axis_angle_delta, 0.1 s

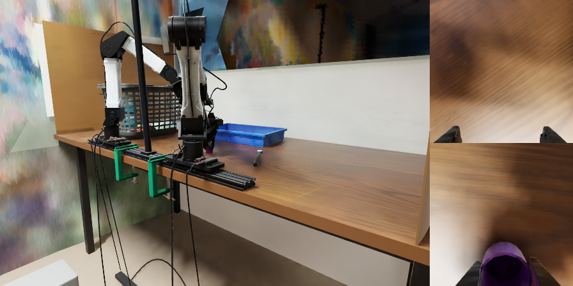R 200 -131 30, 41 4 -91, 10 -100 0, 26. L 274 -14 105, 40 -31 -86, -60 -80 1, 44. Camera -519 -792 242, 74 64 -20, 66 -75 0

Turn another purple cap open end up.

right position: 0.0 0.0 0.0; rotation: -0.65 0.76 -0.01 0.1; gripper: 2.3
left position: 0.0 0.0 0.0; rotation: -0.41 0.91 0.01 0.1; gripper: 4.4
